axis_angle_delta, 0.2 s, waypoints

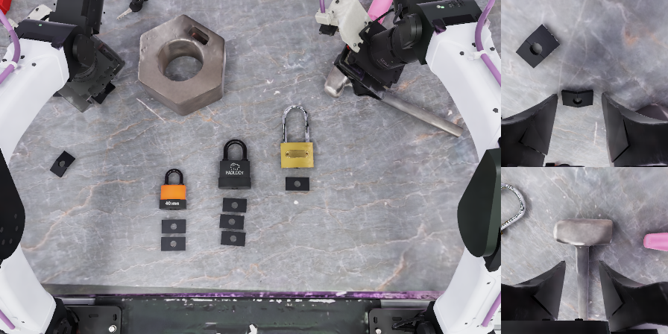R 426 -198 50, 11 40 -91, 90 -44 -8, 48. L 416 267 17, 20 27 -94, 78 -63 -2, 59. Camera 142 -6 851, 15 0 -99, 1 -100 0

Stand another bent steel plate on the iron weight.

right position: -0.1 0.0 0.0; rotation: -0.81 0.54 0.23 0.4; gripper: 4.8
left position: 0.1 0.0 -0.2; rotation: -0.38 -0.01 -0.93 0.8; gripper: 3.3
